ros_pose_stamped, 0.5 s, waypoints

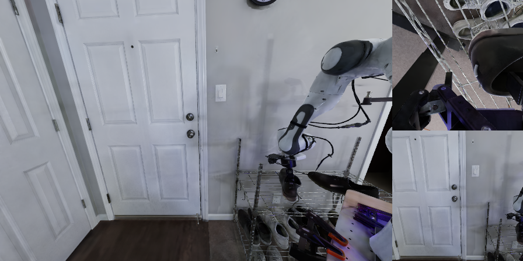R 331 -277 -66, -28 6 -96, 35 -92 -16, 68. Camera 144 553 473, 79 -55 -27, -58 -81 -4
pose: {position: {x: 0.3306, y: -0.2765, z: -0.0657}, orientation: {x: -0.972, y: -0.186, z: 0.131, w: 0.056}}
gripper: {position: 0.0681}

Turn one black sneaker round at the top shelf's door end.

pose: {position: {x: 0.3235, y: -0.2838, z: -0.1009}, orientation: {x: -0.972, y: -0.184, z: 0.144, w: 0.039}}
